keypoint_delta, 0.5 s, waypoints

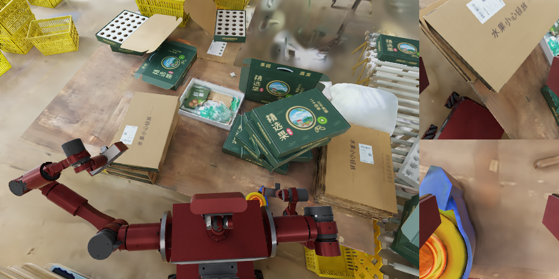R 373 1273 382, 11 94 33, 98 -6 -17, 81. L -426 915 454, -3 82 57, 77 -35 54, 92. Camera 1389, 0 86 50, 100 0 0

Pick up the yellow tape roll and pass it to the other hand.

R432524528561495520487507452 L500500500497501498504498502
